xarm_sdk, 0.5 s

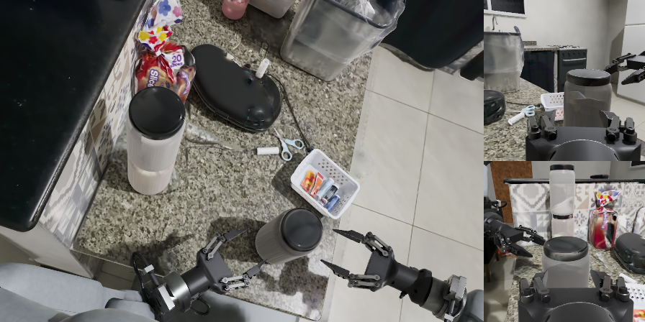R 304 -79 166, 17 94 -29, 98 -18 1, 70. L 261 69 142, 74 -65 -18, -66 -75 3, 70. Camera 64 252 985, 39 -12 -91, 27 -93 24
right.set_servo_cartesian([304.0, -79.4, 166.4, 178.2, -72.9, 81.5])
right.set_gripper_position(662)
left.set_servo_cartesian([261.3, 68.6, 141.5, 170.1, -79.5, -31.5])
left.set_gripper_position(665)

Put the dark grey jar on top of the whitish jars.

right.set_servo_cartesian([299.0, -84.9, 142.8, 180.4, -73.3, 78.8])
right.set_gripper_position(655)
left.set_servo_cartesian([255.3, 54.0, 130.9, 173.0, -82.6, -34.3])
left.set_gripper_position(660)
